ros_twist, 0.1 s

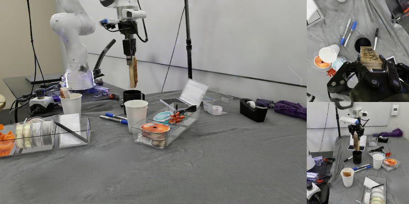R 404 83 238, 1 3 -100, -70 71 1, 52. Camera 1236 -448 353, -75 59 -29, 62 79 0

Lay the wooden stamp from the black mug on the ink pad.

twist: {linear: {x: -0.004, y: 0.002, z: -0.002}, angular: {x: 0.00, y: 0.00, z: 0.00}}
gripper: {position: 0.030}
